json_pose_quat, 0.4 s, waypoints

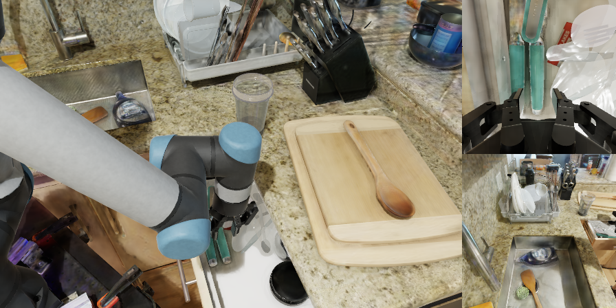R 393 -232 108, -10 7 -99, 78 -61 -12, 38. Camera 78 -483 782, 56 41 -72, 59 -80 0
{"arm": {"position": [0.393, -0.232, 0.108], "rotation": [0.052, -0.896, -0.439, 0.028], "gripper": 0.038}}

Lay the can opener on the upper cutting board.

{"arm": {"position": [0.392, -0.232, 0.070], "rotation": [0.052, -0.896, -0.440, 0.028]}}
